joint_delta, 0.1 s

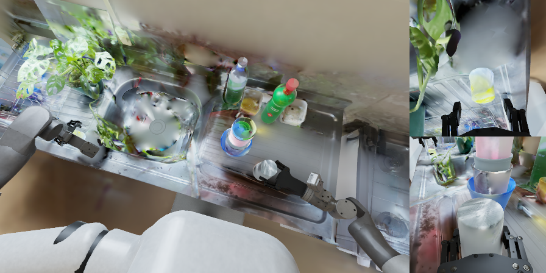R joints 25 76 -75 -98 54 -36 36, 305 -150 199, 28 94 -18, 96 -28 0, 62. L joints -83 113 99 -114 29 -6 -71, 237 591 211, 10 36 -93, -96 27 0, 67. Camera 141 38 923, 30 8 -95, 27 -96 0

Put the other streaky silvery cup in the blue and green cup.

R506516505480507507500458 L500500500500500500500501
